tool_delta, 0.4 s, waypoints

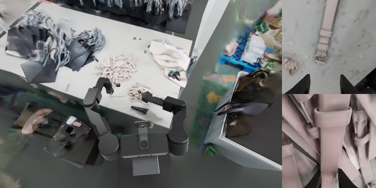R 42 1333 656, 13 94 33, 58 -34 74, 20. L -320 1251 687, 1 100 0, 26 0 -97, 36. Camera 1354, -2 88 47, 100 2 0

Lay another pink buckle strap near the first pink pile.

R504512482501500501494 L500500500500500500501
